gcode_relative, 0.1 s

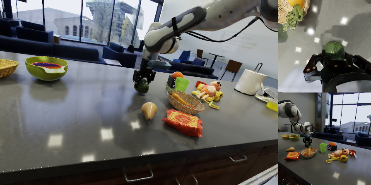R 663 177 41, 1 0 -100, -18 98 0, 75. Camera 10 584 336, 78 -48 -40, -43 -88 22

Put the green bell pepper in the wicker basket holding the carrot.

G91 G1 X-5.1 Y-6.0 Z21.0 A0.0 B0.0 C0.0 S34.4
